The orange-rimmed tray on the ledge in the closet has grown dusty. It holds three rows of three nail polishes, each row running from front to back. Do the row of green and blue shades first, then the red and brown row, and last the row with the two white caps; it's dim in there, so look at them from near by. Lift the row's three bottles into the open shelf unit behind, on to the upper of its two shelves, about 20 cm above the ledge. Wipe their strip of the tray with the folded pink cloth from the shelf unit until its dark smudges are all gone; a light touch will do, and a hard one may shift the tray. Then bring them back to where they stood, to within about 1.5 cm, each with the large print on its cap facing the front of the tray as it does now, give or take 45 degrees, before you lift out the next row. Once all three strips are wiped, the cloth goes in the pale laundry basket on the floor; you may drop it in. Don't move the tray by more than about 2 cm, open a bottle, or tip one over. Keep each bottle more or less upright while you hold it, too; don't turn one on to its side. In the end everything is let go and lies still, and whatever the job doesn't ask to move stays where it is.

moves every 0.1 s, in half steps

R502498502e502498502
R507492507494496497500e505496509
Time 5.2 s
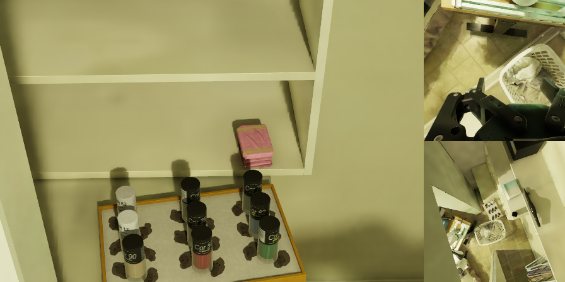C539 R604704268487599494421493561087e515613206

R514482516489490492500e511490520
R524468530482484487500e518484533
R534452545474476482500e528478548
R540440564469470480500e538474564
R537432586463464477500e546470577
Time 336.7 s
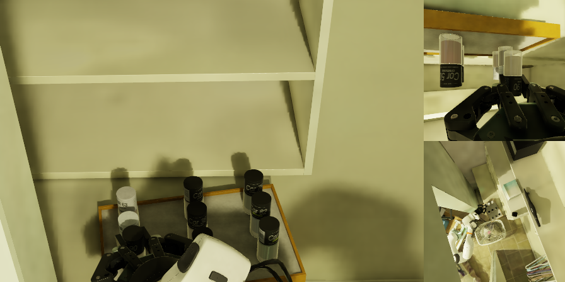C539 R473657394464533587408500462027e593646275

R498524500
R498528500
R495522495
R493514493
R491508493
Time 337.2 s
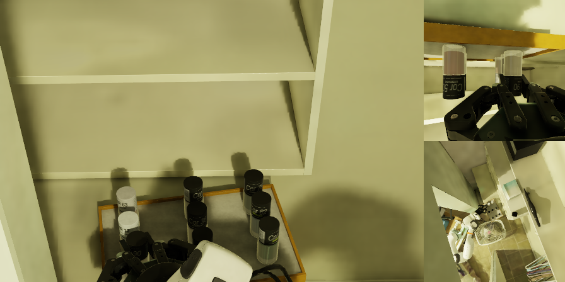C539 R474661394464533587408501462027e593647275

R493504493
R493504493500498500521
R493504495500498500521
R495502495500498502521
R496502497500498502513
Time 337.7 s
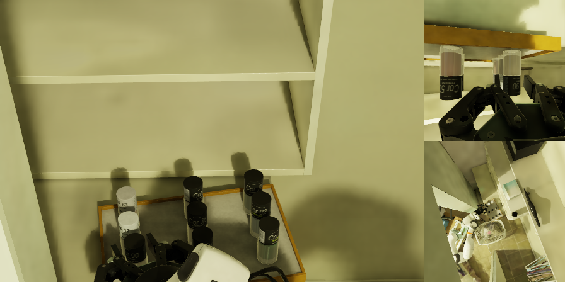C539 R473661394464533587408501461045e593647275

hold
hold
hold
hold
hold
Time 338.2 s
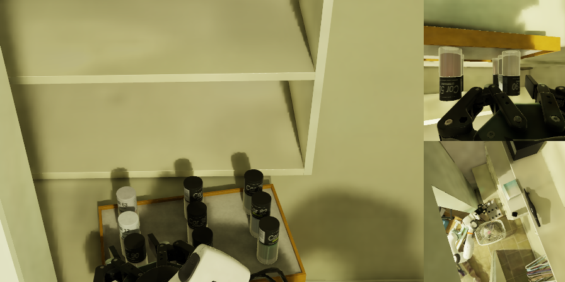C539 R473661393463533587408500461047e594647275

hold
hold
hold
R503492490
R509486481
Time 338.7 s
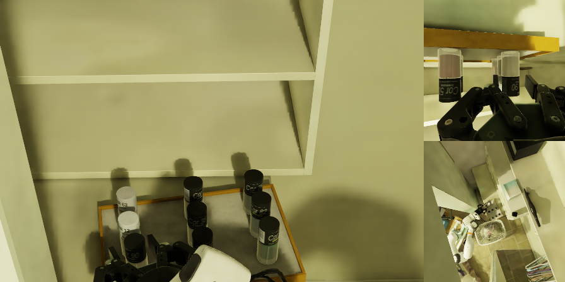C539 R472661393462533587408499461047e594648275

R519470462
R530456446499502496500
R547438434491502493500
R558426431483502490500
R561426442480504485500
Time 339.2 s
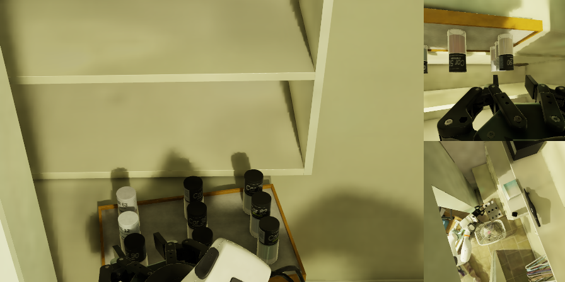C539 R477650384461535585409497459047e598646268

R557434451478504483500
R543456466482504481500
R532472474484504484500
R522488487490504486500
R517496496493504489500
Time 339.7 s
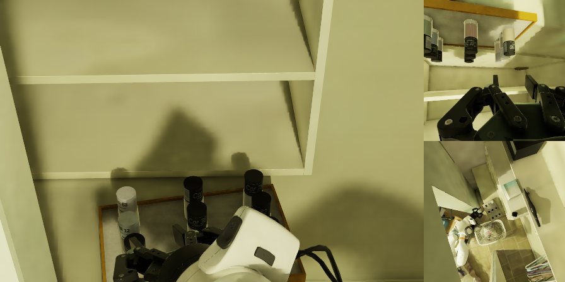C539 R482641378462543582409497459047e600643261

R514500500495504489500
R514502502495504491500
R514502502495504491500e496492497
R514502502495504491500
R510498501497502494500
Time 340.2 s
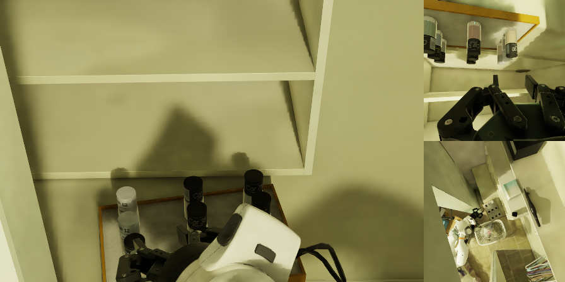C539 R483642378464546581408499460047e600643261

R504496501
hold
hold
hold
hold
